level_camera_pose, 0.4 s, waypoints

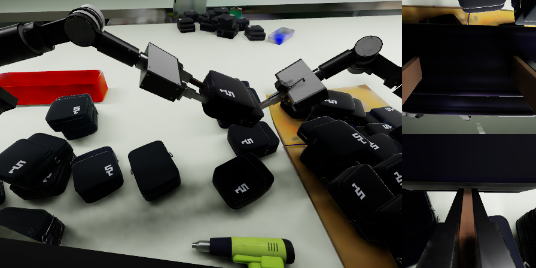R 185 381 469, -80 60 -6, -12 -7 99, 0. L 3 304 437, 81 58 13, -16 -1 99, 61. Base. Head 6 47. Camera 612, 0 73 68, 100 0 0
R546595367420560494488493599000 L501576359581558513484499599061 B500500500 E500500

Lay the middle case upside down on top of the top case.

R545592367417556501496493600000 L500571363584553506492500600061 B500500507 E499499
